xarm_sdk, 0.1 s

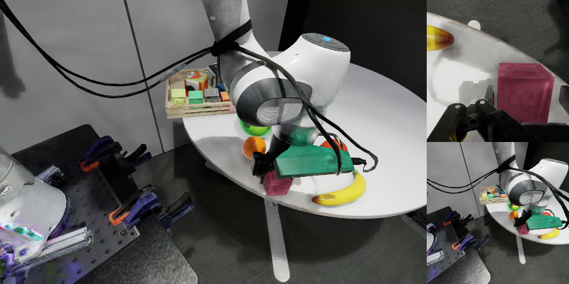R 485 -261 38, 0 0 -100, -81 59 0, 77. Camera 155 -388 493, 47 53 -71, 75 -66 0
arm.set_servo_cartesian([484.6, -261.1, 37.8, 180.0, -0.2, -126.4])
arm.set_gripper_position(740)

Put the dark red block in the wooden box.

arm.set_servo_cartesian([489.1, -263.7, 31.9, 179.9, -0.2, -126.4])
arm.set_gripper_position(350)
